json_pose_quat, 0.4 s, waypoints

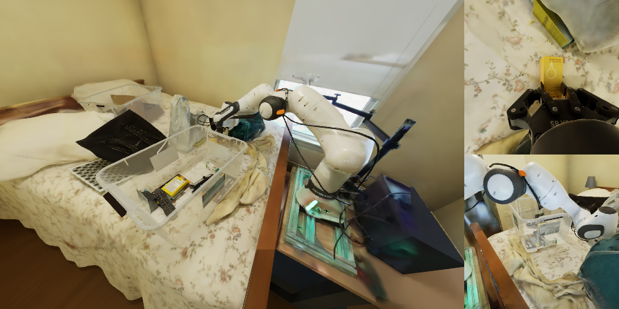R 741 -309 25, 26 0 -97, 65 -74 17, 45. Camera 223 556 679, 31 -72 -63, -89 -44 7
{"arm": {"position": [0.741, -0.309, 0.025], "rotation": [0.045, 0.924, 0.359, 0.121], "gripper": 0.045}}

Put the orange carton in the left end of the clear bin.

{"arm": {"position": [0.698, -0.280, 0.188], "rotation": [0.044, 0.924, 0.360, 0.124], "gripper": 0.004}}
